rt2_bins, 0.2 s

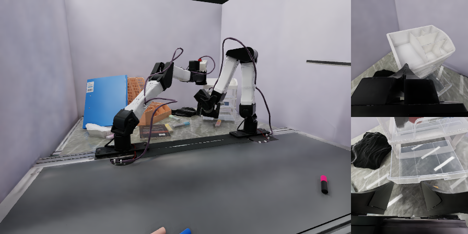R 313 -239 39, 80 -51 -33, -56 -82 -10, 86. L 433 -280 243, 59 -81 -3, -81 -59 0, 0. Camera -677 316 307, 92 -31 -24, -32 -95 0

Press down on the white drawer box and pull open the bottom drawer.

0 114 131 137 132 136 126 0 118 142 143 127 127 128 255
